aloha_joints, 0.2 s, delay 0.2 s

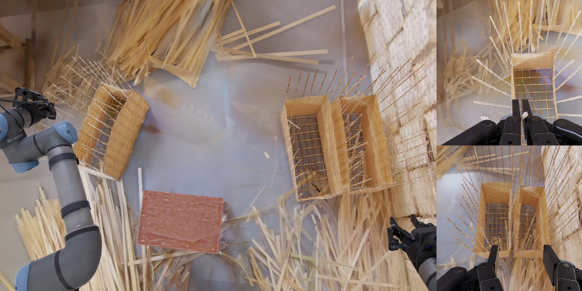R joints -93 -72 -110 -51 101 -14, 490 -383 414, 60 15 -79, 24 -97 0, 49. L joints 120 -39 48 -124 -104 39, 758 793 200, 49 0 -87, -20 -97 -11, 4. Camera 438 2 1512, 18 12 -98, 13 -99 -10
[2.100, -0.688, 0.834, -2.171, -1.818, 0.683, 0.05, -1.625, -1.257, -1.924, -0.889, 1.758, -0.252, 0.56]

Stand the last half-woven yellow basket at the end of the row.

[2.099, -0.694, 0.819, -2.149, -1.818, 0.682, 0.00, -1.625, -1.256, -1.924, -0.889, 1.758, -0.252, 0.55]
